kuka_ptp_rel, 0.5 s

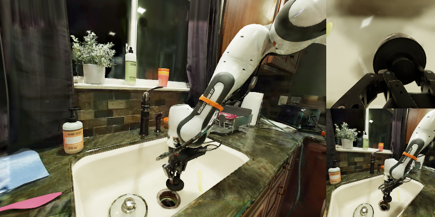R joints 23 40 3 -118 -2 155 23, 498 254 -122, -7 -1 -100, -8 100 0, 34. Camera 100 608 309, 82 -54 -19, -53 -84 7

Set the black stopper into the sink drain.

PTP_REL {A1 0.43, A2 4.44, A3 -0.38, A4 2.29, A5 -0.21, A6 2.42, A7 0.40}
GRIP(0.1)
